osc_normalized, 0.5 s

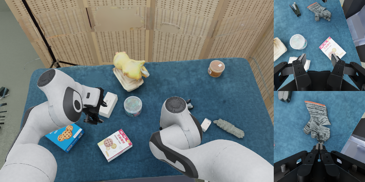R 314 -69 167, -1 -2 -100, -87 -50 2, 1. L 375 216 299, 5 -38 -92, -98 16 -13, 60. Camera -19 53 1181, 49 2 -87, 0 -100 -2

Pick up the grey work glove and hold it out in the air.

[0.090, 0.000, -0.312, 0.018, -0.015, -0.079, -0.13, -0.001, 0.002, -0.001, 0.001, 0.002, 0.004, -0.41]
